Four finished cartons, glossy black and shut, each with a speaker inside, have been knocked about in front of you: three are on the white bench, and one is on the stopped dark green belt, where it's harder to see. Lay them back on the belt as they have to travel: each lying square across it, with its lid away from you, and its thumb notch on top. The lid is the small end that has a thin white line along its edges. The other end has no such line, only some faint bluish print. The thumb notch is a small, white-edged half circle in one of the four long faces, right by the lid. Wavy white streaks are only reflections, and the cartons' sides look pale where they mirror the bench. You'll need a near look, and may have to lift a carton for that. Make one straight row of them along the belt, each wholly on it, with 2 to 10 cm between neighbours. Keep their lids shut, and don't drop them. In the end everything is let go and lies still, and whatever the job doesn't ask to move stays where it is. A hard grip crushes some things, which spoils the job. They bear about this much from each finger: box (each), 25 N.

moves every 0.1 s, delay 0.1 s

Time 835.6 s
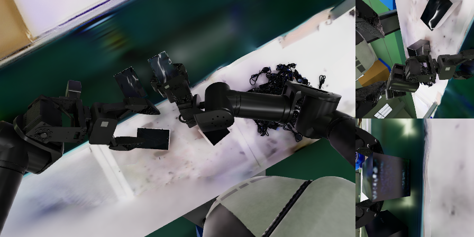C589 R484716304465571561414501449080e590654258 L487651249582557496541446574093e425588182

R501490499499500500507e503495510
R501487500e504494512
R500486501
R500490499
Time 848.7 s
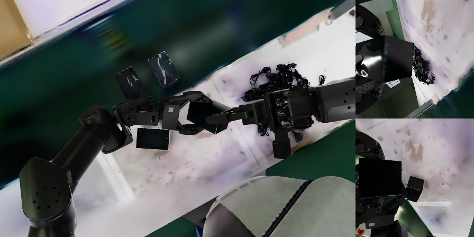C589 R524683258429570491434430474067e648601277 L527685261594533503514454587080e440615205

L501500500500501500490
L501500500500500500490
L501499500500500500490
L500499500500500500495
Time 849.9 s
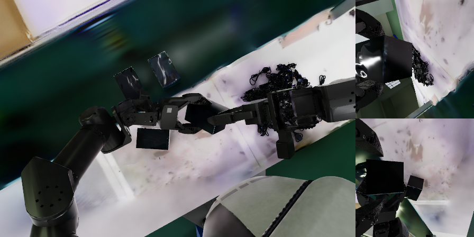C589 R526681258429570491434429473093e650599275 L526687260594534502514454587072e440617205

R508494501 L493507501
R507494502 L494506501
R506495501 L494506500
R506496501 L494505501
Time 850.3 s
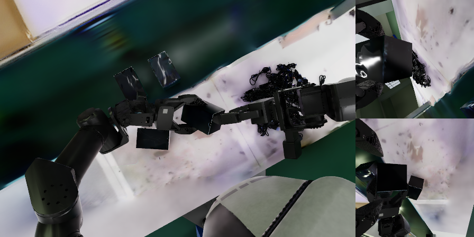C589 R528678259429570491434429473093e654597272 L523690260594534502514454587072e441619204

R506497501 L495504501
R504492501 L497497501
R503488501 L498491501
R503486501 L497488501
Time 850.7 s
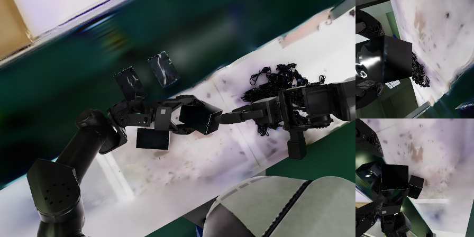C589 R530674259429570491434429473093e656595269 L521689260594533502514454587072e441619204

R503487502 L497489500
R502493501 L498494500
R501499501 L499498501
hold
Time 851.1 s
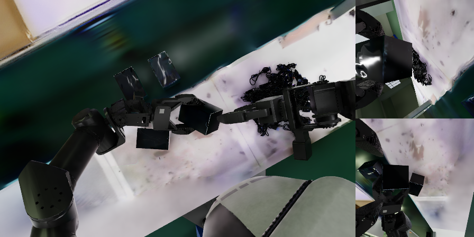C589 R530671259429569491435429473093e657594268 L521687260594533502514453587072e440617203

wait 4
L495497506499496499500e497498496
L482491522496484497500e487492486
L463484539493469495500e475483471
L440480546490459494500e468476456
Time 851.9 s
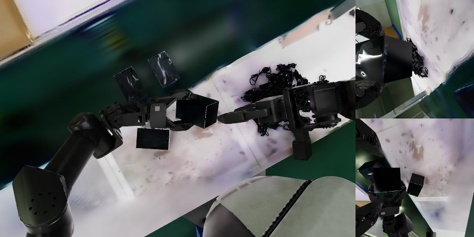C589 R531671259429570491434430473093e657594268 L516684267594531518497457590072e436615199

L421481543487453492500e468473445
L410486531486450492500e473473439
L411494511485453493500e480474437
L424499494486460493500e488479442
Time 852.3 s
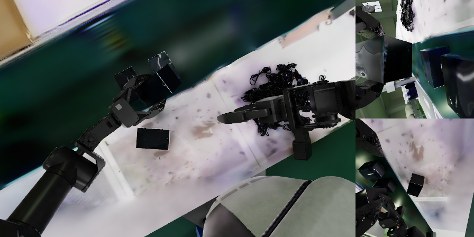C589 R531671259429570491434430473093e657594268 L481679283564531570433477571072e426605178

L444501486489469493500e494486453
L470501487493482495500e498492470
L491499493497494498500e500497488
L499497499
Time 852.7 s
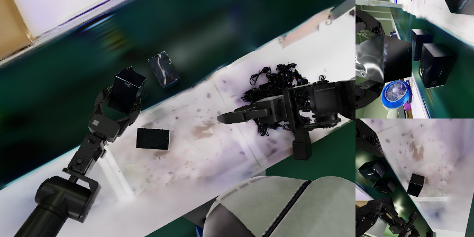C589 R531671259429570491434430473093e657594268 L461680279537538585410492543072e424600161

L500498501
hold
hold
L497500502500499500500e500500500
L486503509498493500500e500501502
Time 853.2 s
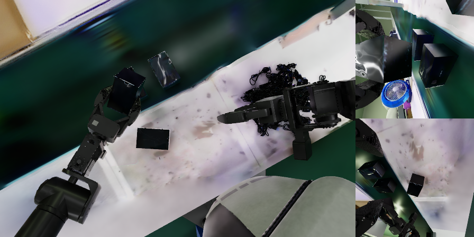C589 R531671259429570491434430473093e657594268 L460680279536538585410492542072e424599161

L471508517496485499500e500502505
L462512520494480498500e500503508
L455519518491477498500e501504510
L453523513488474497500e501505511
